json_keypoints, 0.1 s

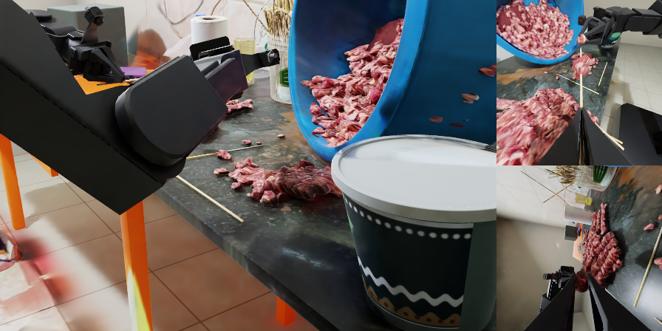R 554 83 176, 36 91 -19, 12 -25 -96, 18. L 466 285 136, 39 -85 -35, -91 -42 0, 3. Camera 69 -748 389, 52 76 -38, 82 -57 0
{"right": {"points": [510.4, -26.5, 198.6, 551.9, 87.6, 193.9, 556.3, 78.1, 157.4]}, "left": {"points": [418.8, 387.4, 178.2, 455.7, 280.6, 136.4, 476.1, 290.0, 136.4]}}

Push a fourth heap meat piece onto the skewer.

{"right": {"points": [511.1, -21.3, 190.1, 552.0, 92.1, 184.2, 554.1, 87.3, 160.0]}, "left": {"points": [418.7, 387.4, 178.3, 456.8, 281.1, 136.5, 475.0, 289.5, 136.4]}}
